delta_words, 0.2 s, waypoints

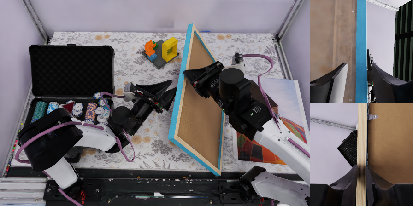R 94 631 480, -37 24 90, 47 88 -4, 15. L 35 668 458, 60 -24 76, -44 -89 7, 40. Camera 929, -2 86 51, 100 2 0

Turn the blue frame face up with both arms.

R close 15 L right 14 up 8 near 3 tipaway 2 cw 4 open 1
